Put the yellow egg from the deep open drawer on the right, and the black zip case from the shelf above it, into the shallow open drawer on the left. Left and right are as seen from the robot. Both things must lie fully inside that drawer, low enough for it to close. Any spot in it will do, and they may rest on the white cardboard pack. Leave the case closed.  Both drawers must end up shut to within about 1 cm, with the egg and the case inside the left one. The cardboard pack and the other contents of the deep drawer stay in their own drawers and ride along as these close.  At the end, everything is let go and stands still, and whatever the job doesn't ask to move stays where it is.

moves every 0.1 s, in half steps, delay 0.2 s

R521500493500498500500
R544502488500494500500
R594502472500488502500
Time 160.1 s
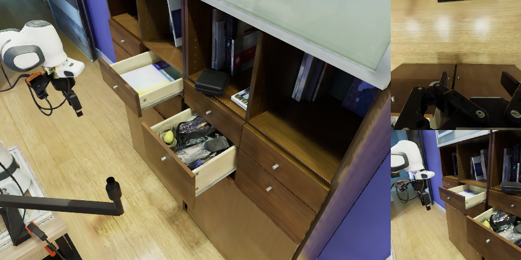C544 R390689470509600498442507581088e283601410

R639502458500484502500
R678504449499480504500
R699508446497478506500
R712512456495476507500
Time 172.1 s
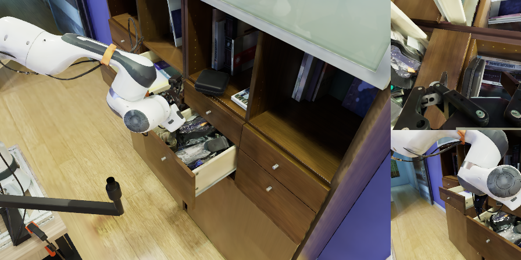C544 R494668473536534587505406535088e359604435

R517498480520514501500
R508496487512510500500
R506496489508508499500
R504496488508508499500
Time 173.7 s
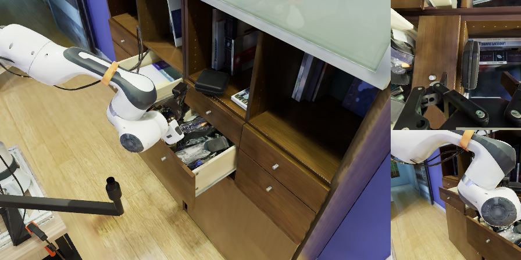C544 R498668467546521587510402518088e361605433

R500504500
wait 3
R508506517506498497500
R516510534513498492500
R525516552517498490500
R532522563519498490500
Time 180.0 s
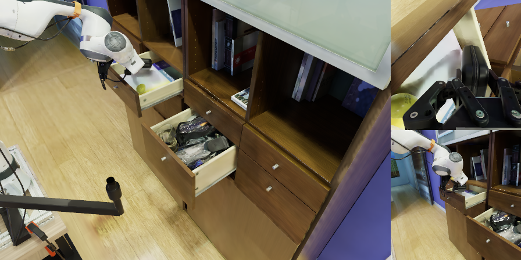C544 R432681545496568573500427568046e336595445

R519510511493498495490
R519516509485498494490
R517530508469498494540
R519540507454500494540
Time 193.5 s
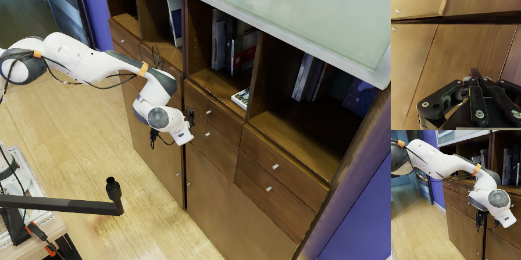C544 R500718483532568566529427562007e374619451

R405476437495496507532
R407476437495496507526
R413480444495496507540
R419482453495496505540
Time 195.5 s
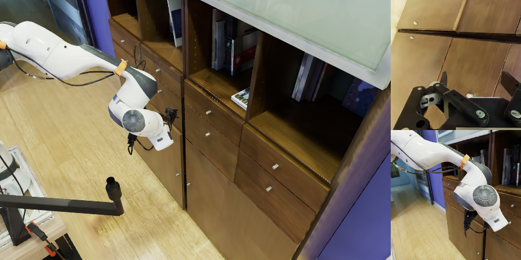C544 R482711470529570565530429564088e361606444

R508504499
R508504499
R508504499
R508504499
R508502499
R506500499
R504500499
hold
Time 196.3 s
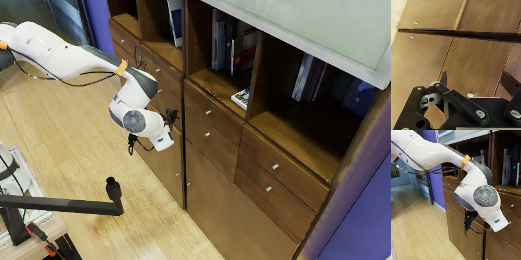C544 R483711470529571565530429564088e362606444

hold
hold
hold
hold
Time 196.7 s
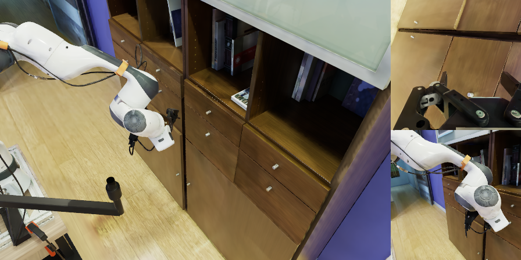C544 R483711469529571564530429564088e362607444

hold
hold
hold
hold
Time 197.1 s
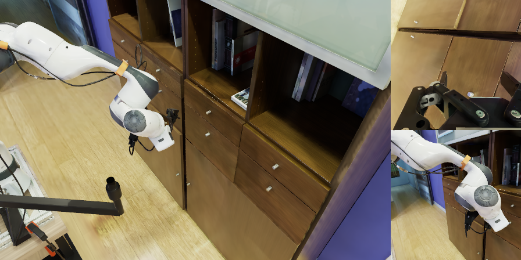C544 R483711469529571564530429564088e362607444

hold
hold
hold
hold
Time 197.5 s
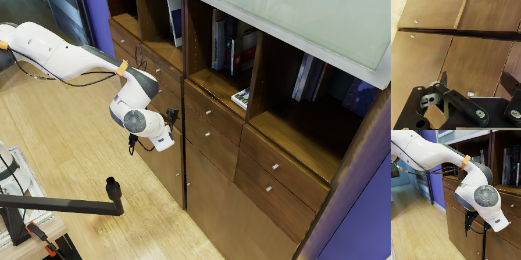C544 R483711469529571564530429564088e362607444

done
